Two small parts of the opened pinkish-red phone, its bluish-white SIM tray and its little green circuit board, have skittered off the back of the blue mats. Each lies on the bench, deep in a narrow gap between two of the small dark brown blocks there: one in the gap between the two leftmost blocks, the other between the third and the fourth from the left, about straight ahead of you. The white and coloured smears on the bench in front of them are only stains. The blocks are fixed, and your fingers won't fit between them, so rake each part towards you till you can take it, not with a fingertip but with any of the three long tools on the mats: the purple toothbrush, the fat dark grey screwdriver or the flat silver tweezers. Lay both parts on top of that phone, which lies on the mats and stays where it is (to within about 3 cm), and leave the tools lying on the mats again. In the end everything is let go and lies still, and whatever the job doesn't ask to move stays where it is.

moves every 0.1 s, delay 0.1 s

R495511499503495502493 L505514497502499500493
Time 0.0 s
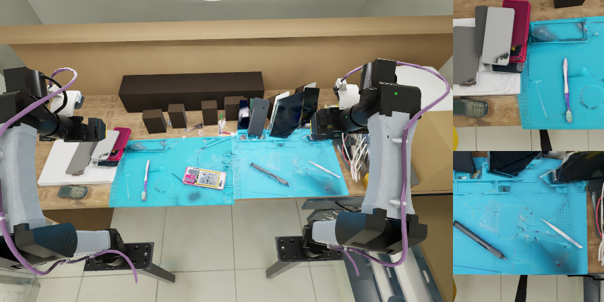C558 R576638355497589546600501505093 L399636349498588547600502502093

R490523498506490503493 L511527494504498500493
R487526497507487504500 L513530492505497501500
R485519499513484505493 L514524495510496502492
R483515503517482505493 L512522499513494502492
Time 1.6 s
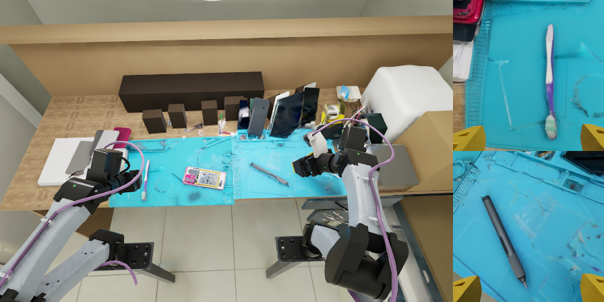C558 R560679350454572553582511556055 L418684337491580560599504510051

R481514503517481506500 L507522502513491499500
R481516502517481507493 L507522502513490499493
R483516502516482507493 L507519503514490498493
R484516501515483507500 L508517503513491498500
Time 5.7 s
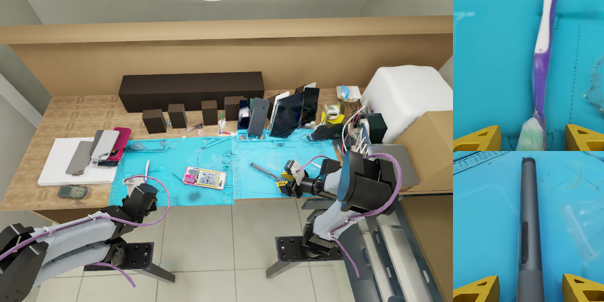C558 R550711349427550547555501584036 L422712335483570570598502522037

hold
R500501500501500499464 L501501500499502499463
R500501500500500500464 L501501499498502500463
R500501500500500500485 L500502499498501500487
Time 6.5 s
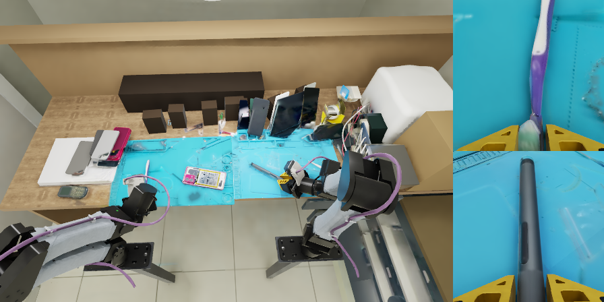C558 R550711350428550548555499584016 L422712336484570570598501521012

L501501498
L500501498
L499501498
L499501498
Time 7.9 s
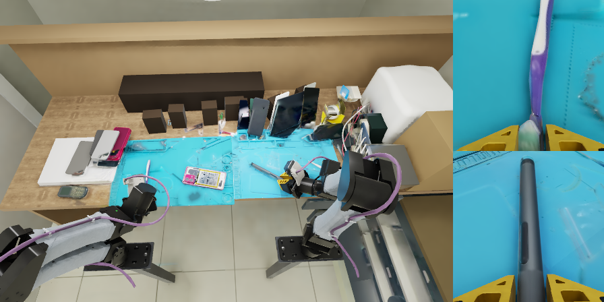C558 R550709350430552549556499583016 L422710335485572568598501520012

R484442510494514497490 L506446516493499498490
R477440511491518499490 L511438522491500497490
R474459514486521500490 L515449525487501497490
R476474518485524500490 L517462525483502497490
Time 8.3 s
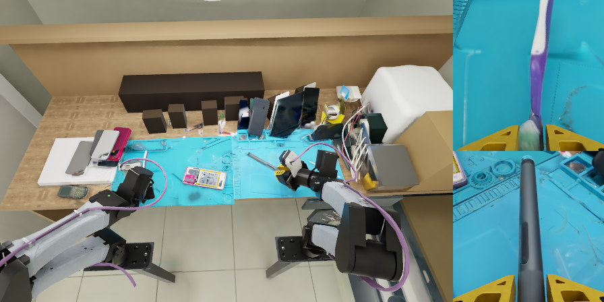C558 R540691352437557553563497577016 L425692343485577562597500523012

R482485520486524500490 L516475522483502496490
R482485524490525499490 L518478524483502495490
R479480530495526498490 L521474528484501494490
R478479531498523499490 L522474531486501494490
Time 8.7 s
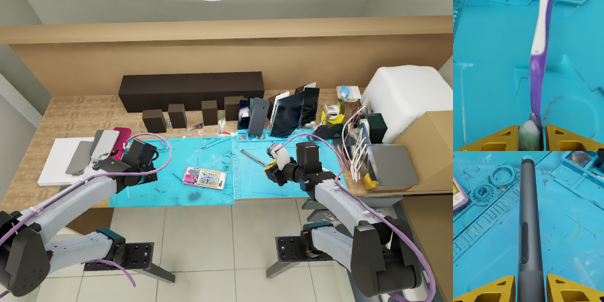C558 R533691353448567553574505567016 L429688349486588546597503522012

R476479532498524499490 L520479534487501494490
R476479533498526498490 L517485535488500494490
R475478532500523499490 L515488534489500495490
R473478532500523499490 L514495537493501496490
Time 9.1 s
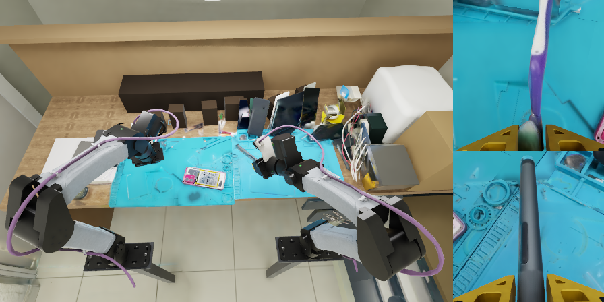C558 R523688358463575555585504552016 L435683362490594533597502523012

R474480531500524499490 L511501540497501497490
R473481529500522499490 L508504539
R470481529500523499490 L506502529
R468482531499525499490 L506496520503501498490
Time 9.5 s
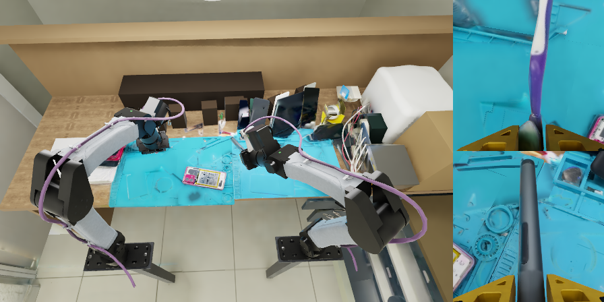C558 R514685364476579556593502537016 L436686369490596528597503523012

R472484527499522499490 L506492514504501498490
R473490530500521500490 L506491514504501498490
R475495532499520499490 L506491514504501498490
R472498534499519499490 L506491514504501498490
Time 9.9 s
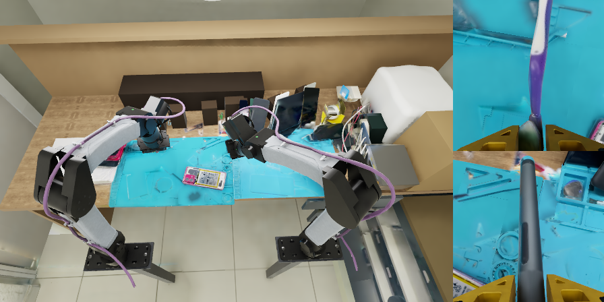C558 R505683372488583555598500521016 L437685370491595529597503522012

R478498526501514500490 L505494511503501498490
R484499523502511501490 L503499506
R488501522503509501490 L501502503
R485501527504508501490 L500501502
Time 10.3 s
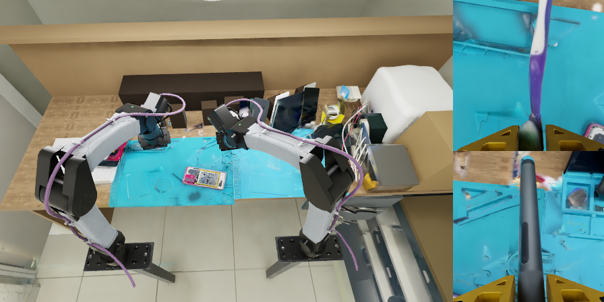C558 R501684377494584553599499513016 L438684372492595530598502522012

R486502526504507501490 L500499502
R488501524504507501490 L500498502
R490500522505506502490 L500498502
R490499520505506502490 L500499502
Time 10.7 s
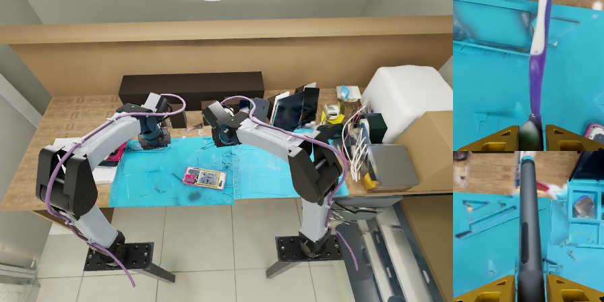C558 R499685381496585553599498510016 L437684372492595530598501522012

R491500520505505502490
R489499521505505502490
R490500521505505502490
R492499519505505502490
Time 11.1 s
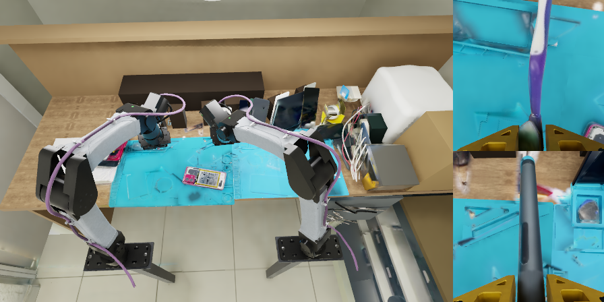C558 R497686382496585553600499509016 L437684372492595530598501522012

R494499516505504501490
R495498515505504501490
R495498515505504502490
R495498515505504502490
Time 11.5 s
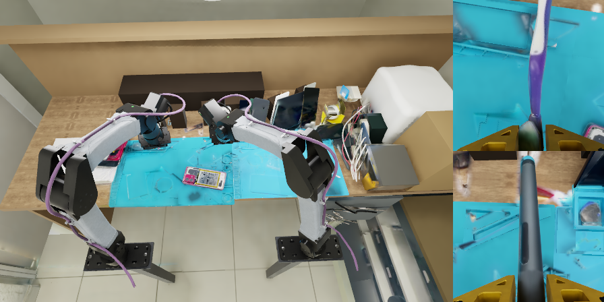C558 R497686383497585553600498509016 L437684372492595530598501522012

R495498515505504502490
R495498513504503502490
R496497511504503502490
R496496509504502502490
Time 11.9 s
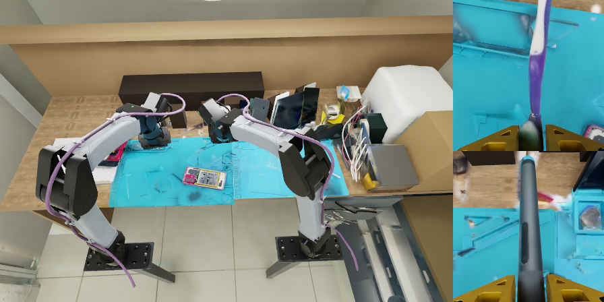C558 R496687385499584554600498506016 L438684372492595530598501522012

R497496506503501502490
R498498504
R498499502
hold
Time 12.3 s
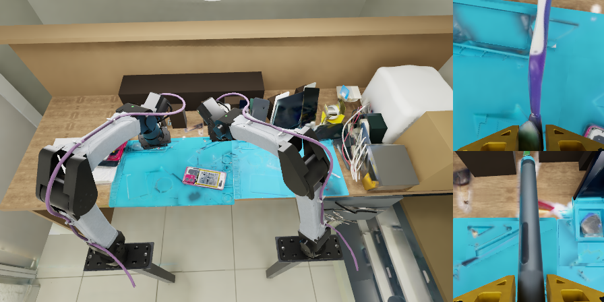C558 R496686387498583556600499505016 L438684372492595530598501522012

hold
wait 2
R499501513498500500490 L500501514499499500490
R497501527497500500490 L499502529497498499490
R499502525496499500490 L499503528497498500490
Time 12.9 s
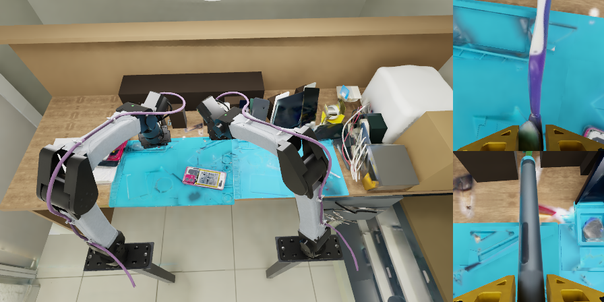C558 R494684394497581559600502502016 L438683380493594532597499523012

R502507522493498498490 L497507525494499500490
R502510519490496496490 L497508523491500500490
R498509513490495497490 L498507519492500500490
R500513512489495496490 L498510518491499500490
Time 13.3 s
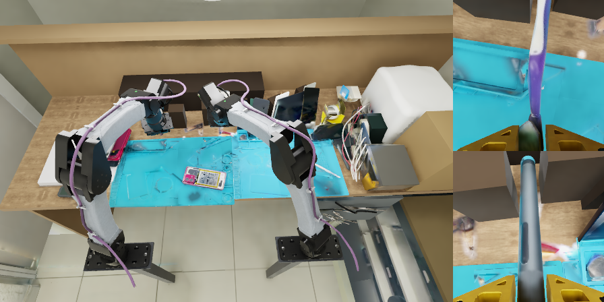C558 R494684406498582558600503500016 L438683392493595531597498525012

R502516507488495496490 L498513513490500500490
R500516507489495496490 L499512513490500500490
R502521501489495496490 L498518507490499500490
R503524495489495496490 L498520499489499501490
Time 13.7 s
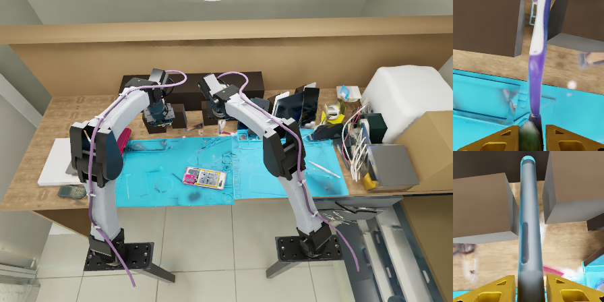C558 R494687411499584554600502500016 L438685400494596528597498526012

R502523494491495497490 L499521496490499500490
R502519494492495498490 L499518494491499500490
R502516494493496498490 L499517493492499500490
R500513495494496499490 L499515494492499500490
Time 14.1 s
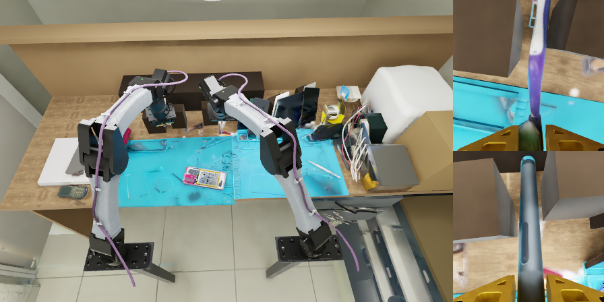C558 R494691412499586551600500501016 L438689401494597525596499526012

R499513495494496499490 L499516495493499500490
R499515495494496499490 L499517494492499500490
R500515496494496499490 L499518493492499500490
R501514496495496499490 L499516494493499500490
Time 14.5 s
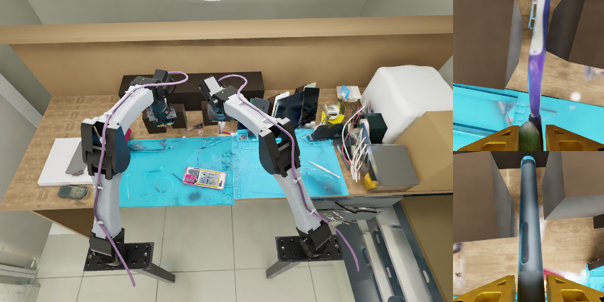C558 R494694412500587549600500501016 L438691402495597523596499527012

R500510496496496500490 L499513492493499501490
R499507495496496500490 L500510491494499501490
R499507495496496500490 L500508491495499501490
R499507495496497500490 L499509491494499501490
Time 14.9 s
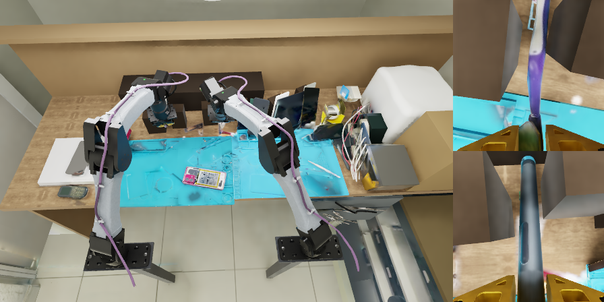C558 R494694412499587549600500502016 L438692402495597522596499527012

R499507495496497500490 L499509491494499501490
R499507495497497500490 L499508491495499501490
R499505495497498499490 L500506493496499500490
R500504496 L500503495
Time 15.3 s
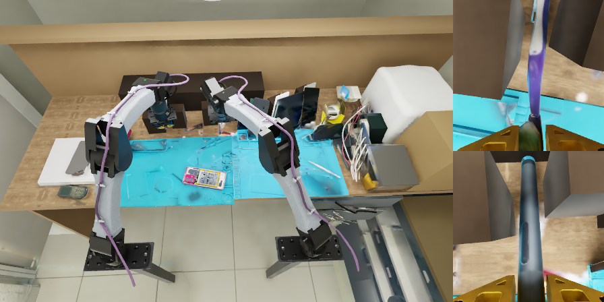C558 R494695412498588548600501504016 L438694401494598519596501527012

R501504496 L500502497
R501502497 L501502498
R501502497 L501502499
R501502497
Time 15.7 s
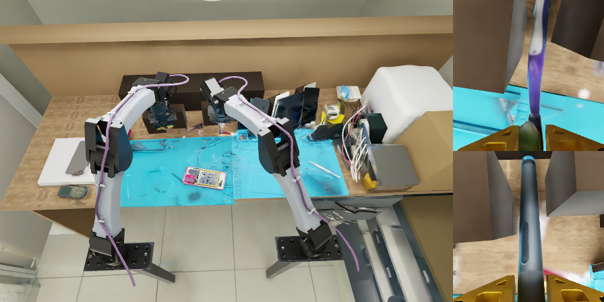C558 R494695412498588547600500504016 L438694400494598518596501528012

R501501497
R501502497
R501502497
R501502498
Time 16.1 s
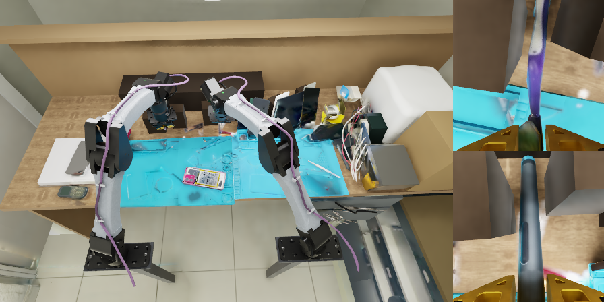C558 R494695412498588547600500504016 L438694400494598518596501528012

R501502498
R501502498
R501502499
hold
R498502494 L499501496499502500490
R494503489 L499501493499503500490
R497504479498500500490 L499501485498505500490
R500504469496500500490 L498500478498506500490
R501502461494500500490 L498493474498508500490
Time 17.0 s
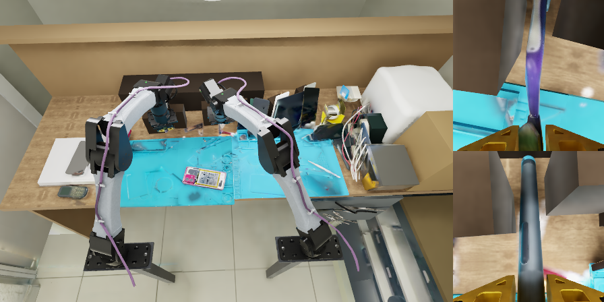C558 R494697410499588548600499504016 L437699397494599514596502526012

R502499455492500500490 L498484474500508499490
R501496454493500501490 L497480474500509499490
R501493454493501502490 L496480473500509499490
R501491456494501503490 L496481475501509500490
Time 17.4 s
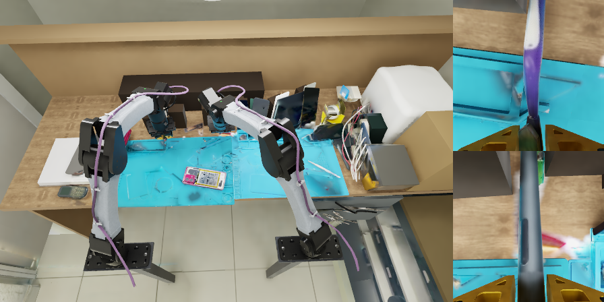C558 R495699399501591542600496505016 L437699389497599510598501520011

R501489458494501503490 L497481475501510500490
R500489463495501504490 L497481477501510500490
R500490468497501504490 L496482478502510500490
R501475479501501504490 L496482481502509500490
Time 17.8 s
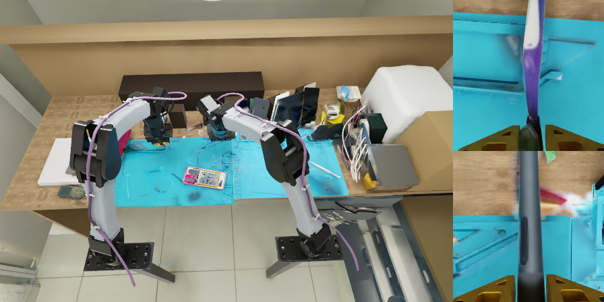C558 R495700390502592538600496505016 L436699381498600507599502513011

R502460489504501504490 L496483482503508500490
R510451491508497506490 L497468490505506500490
R518444491512493508490 L498454496508505500490
R527450487515487510490 L497447495512503500490
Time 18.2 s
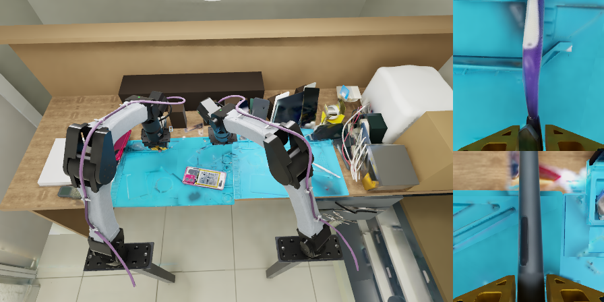C558 R499696383503593535600494508015 L435697377497600505600502509011

R527458489517483513490 L495443492516502501490
R520469497517484513490 L494448491517501501490
R517475499517482514490 L492467479519499503490
R514477498519480515490 L490485472521497505490
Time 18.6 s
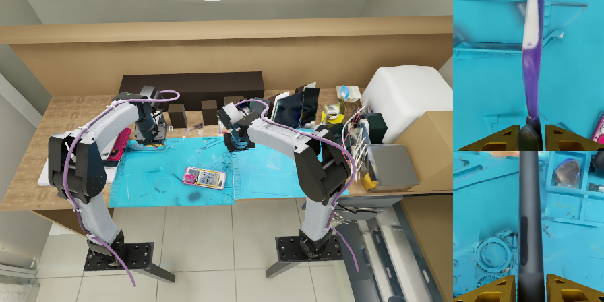C558 R512694374491591540597499523015 L433687369498599515600501509011

R512475498518481514490 L491492474521497505490
R512471498520480514490 L492488482527495504490
R511470499521478515490 L492486489532494503490
R511473498520480514490 L492486491530494503490
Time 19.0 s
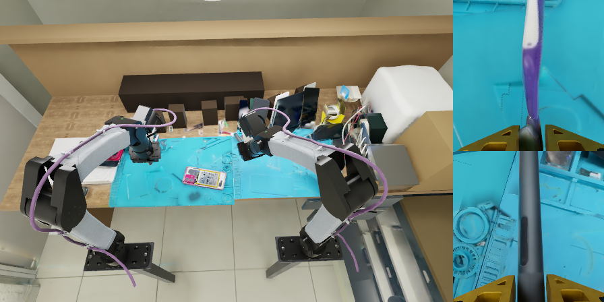C558 R521694368481588543593503537015 L430691356494597525599503511011

R513474496520479514490 L491486490530494503490
R513474496521478514490 L491486491532493503490
R512475495520479513490 L491488489529493503490
R514475493520477513490 L490490489527493502490
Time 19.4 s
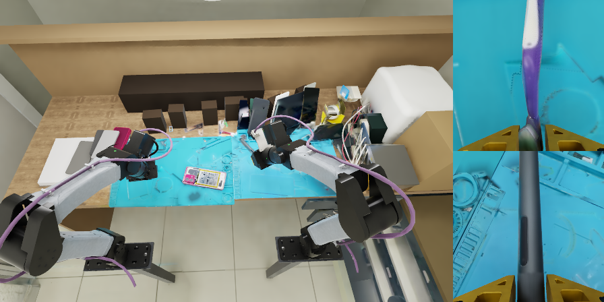C558 R532695362466583544585507552015 L427694344490590543599504514011

R514476492521475513490 L490494491525493501490
R512478491520477512490 L490496492522493501490
R512483489521477511490 L491499492518494500490
R511487488521476511490 L492499495516495500490
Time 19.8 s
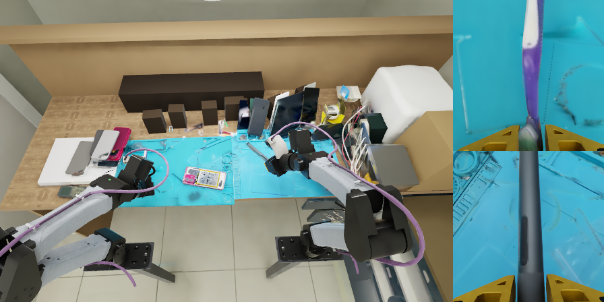C558 R540695357455578543577509563015 L424698337487585551598504517011

R513491487520477510490 L492502494514496499490
R506488492519481508490 L494497500512497499490
R499488493518482507490 L497490507512497499490
R498492492515484507490 L499486513512497499490
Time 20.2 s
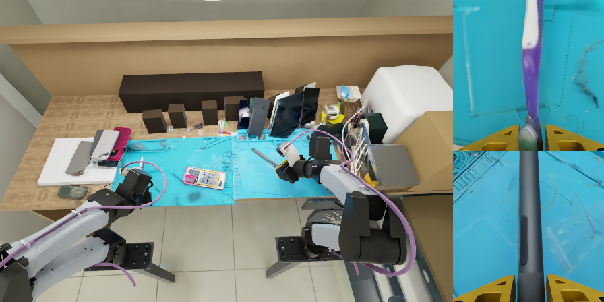C558 R547697353445571543567507574015 L422703332486584553598504519011

R500495491513486506490 L500485513512498499490
R501498492511489506490 L500486512511498499490
R499499491509490505490 L500486512511498499490
R498499491508491505490 L500486512511498499490
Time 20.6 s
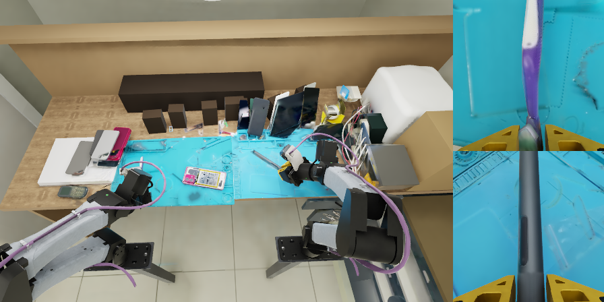C558 R549699352441568543561504579015 L422702333486582555598503520011

R498498493507492505490 L500488511509498499490
R498498493507493505490 L500492507506499500490
R497499492506493505490 L499497503
R496497492506494505490 L500499501
